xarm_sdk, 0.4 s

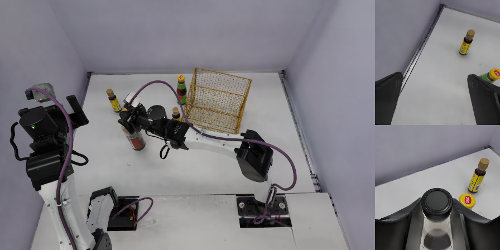R 275 236 269, 45 89 -7, 89 -45 0, 30. L 222 392 377, 90 35 -27, 36 -93 0, 84. Camera -168 2 950, 51 -1 -86, -1 -100 0
right.set_servo_cartesian([275.0, 236.4, 268.6, 176.9, -85.7, 66.4])
right.set_gripper_position(302)
left.set_servo_cartesian([221.7, 392.3, 376.7, -179.4, -74.1, 20.7])
left.set_gripper_position(844)

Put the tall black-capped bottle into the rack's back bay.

right.set_servo_cartesian([276.6, 237.3, 278.6, 174.5, -87.6, 68.8])
right.set_gripper_position(5)
left.set_servo_cartesian([221.7, 392.4, 376.7, -178.9, -74.1, 20.2])
